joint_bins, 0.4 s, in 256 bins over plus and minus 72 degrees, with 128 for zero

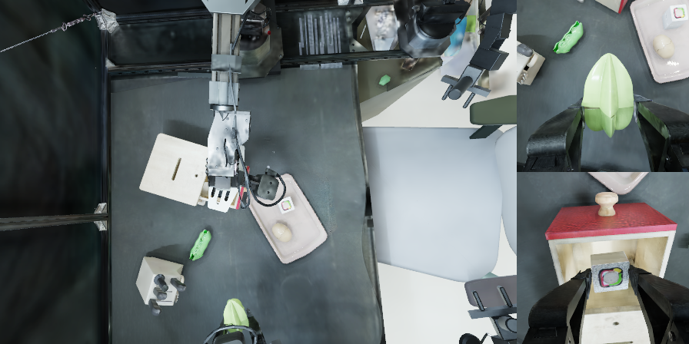R joints -9 12 10 -3 65 -77, 76 -69 105, 6 3 -100, 33 94 5, 35. L joints 11 -44 49 3 49 -5, 57 223 204, 14 -56 -82, -97 -24 0, 43. Camera -1 -1 810, -1 -12 -99, -100 7 0

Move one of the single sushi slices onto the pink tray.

144 139 115 130 128 115 43 128 128 128 128 128 128 119
